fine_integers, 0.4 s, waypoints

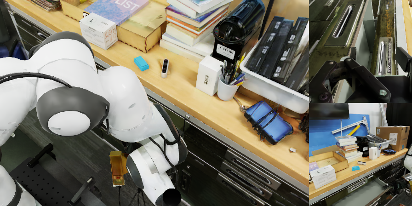R 431 -32 230, 33 90 -29, 23 22 95, 62. Camera 37 -542 1157, 48 43 -76, 66 -75 0
43058,-3247,23017,5981,23529,17858,6165

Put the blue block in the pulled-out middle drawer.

48373,1046,31053,12479,26918,15929,6196
